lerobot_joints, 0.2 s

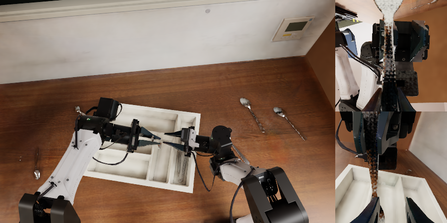R joints 12 94 30 59 -62 -18, 318 -29 192, 28 96 -3, 94 -26 22, 27. L joints -15 100 80 -57 72 -92, 295 5 243, -18 -94 -30, 95 -24 18, 14. Camera 59 -16 917, 45 -3 -89, -10 -99 -2
{"right_j1.pos": 12.1, "right_j2.pos": 94.3, "right_j3.pos": 30.2, "right_j4.pos": 59.4, "right_j5.pos": -62.2, "right_j6.pos": -17.6, "right_grip.pos": 28, "left_j1.pos": -15.5, "left_j2.pos": 99.6, "left_j3.pos": 80.4, "left_j4.pos": -57.3, "left_j5.pos": 71.7, "left_j6.pos": -91.9, "left_grip.pos": 14}

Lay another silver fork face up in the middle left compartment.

{"right_j1.pos": 5.7, "right_j2.pos": 81.8, "right_j3.pos": 28.9, "right_j4.pos": 34.2, "right_j5.pos": -63.0, "right_j6.pos": -27.9, "right_grip.pos": 29, "left_j1.pos": -13.1, "left_j2.pos": 102.8, "left_j3.pos": 86.1, "left_j4.pos": -63.7, "left_j5.pos": 64.6, "left_j6.pos": -84.5, "left_grip.pos": 0}
